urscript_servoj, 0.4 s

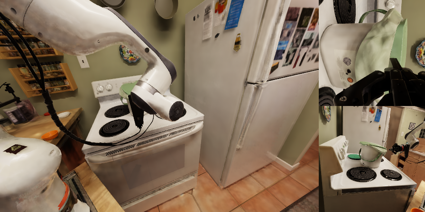R joints 27 -7 -51 -144 80 99 -49, 482 60 185, 36 92 -14, 6 13 99, 0. Camera 98 -396 394, 70 57 -42, 60 -80 -9
servoj([0.4733, -0.1260, -0.8945, -2.5158, 1.4014, 1.7234, -0.8638])
rq_move(255)

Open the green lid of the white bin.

servoj([0.5083, 0.0411, -0.9000, -2.4602, 1.5182, 1.6325, -0.9411])
rq_move(254)
